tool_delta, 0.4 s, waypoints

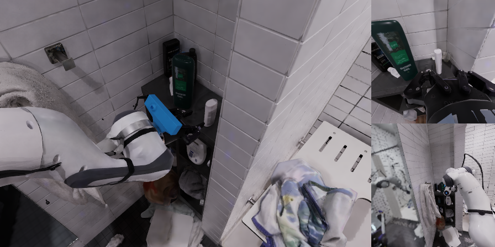R 37 613 538, 73 26 63, 62 13 -78, 60. Camera 824, 0 76 64, 100 0 0

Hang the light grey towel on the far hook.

R512523424473502557499
